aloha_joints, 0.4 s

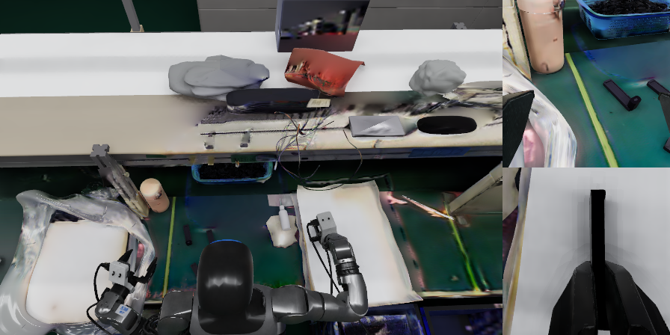R joints -5 -64 -10 -10 56 63 13, 247 -298 43, 49 11 -87, 22 -98 0, 6. L joints 10 18 77 -39 -15 51 -83, 163 280 149, 90 -34 -27, -34 -94 7, 82. Camera -96 -29 1101, 51 -3 -86, -4 -100 1
[0.175, 0.312, 1.347, -0.688, -0.268, 0.886, -1.443, 1.00, -0.081, -1.113, -0.176, -0.183, 0.973, 1.091, 0.231, 0.08]

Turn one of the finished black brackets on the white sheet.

[0.175, 0.312, 1.347, -0.688, -0.268, 0.886, -1.443, 1.00, -0.087, -1.189, -0.305, -0.234, 1.082, 1.229, 0.219, 0.00]
